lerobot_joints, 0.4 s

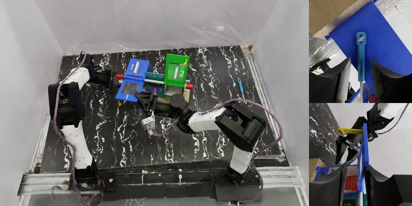R joints 48 103 45 59 -29 -81, 292 103 208, 22 98 0, 15 -4 99, 31. L joints 3 121 89 -36 49 -69, 451 180 121, 28 -75 -61, 78 -19 59, 33. Camera -184 18 967, 51 1 -86, -2 -100 -3
{"right_j1.pos": 48.3, "right_j2.pos": 102.8, "right_j3.pos": 44.6, "right_j4.pos": 58.6, "right_j5.pos": -28.7, "right_j6.pos": -80.6, "right_grip.pos": 35, "left_j1.pos": 2.9, "left_j2.pos": 121.5, "left_j3.pos": 88.9, "left_j4.pos": -36.1, "left_j5.pos": 49.1, "left_j6.pos": -69.4, "left_grip.pos": 37}

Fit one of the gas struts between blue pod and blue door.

{"right_j1.pos": 48.3, "right_j2.pos": 102.6, "right_j3.pos": 44.8, "right_j4.pos": 58.2, "right_j5.pos": -28.8, "right_j6.pos": -80.5, "right_grip.pos": 33, "left_j1.pos": 3.0, "left_j2.pos": 121.6, "left_j3.pos": 88.9, "left_j4.pos": -35.5, "left_j5.pos": 49.7, "left_j6.pos": -69.4, "left_grip.pos": 37}
